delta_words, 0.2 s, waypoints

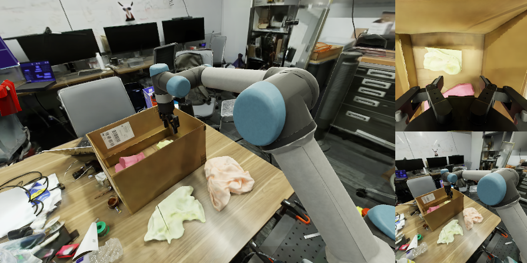R -168 491 709, 0 100 -1, 67 -1 -75, 72. Camera 738, -4 59 81, 100 7 0

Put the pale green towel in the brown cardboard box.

R right 10 up 84 near 57 tipaway 1 ccw 9 tipleft 1 close 1
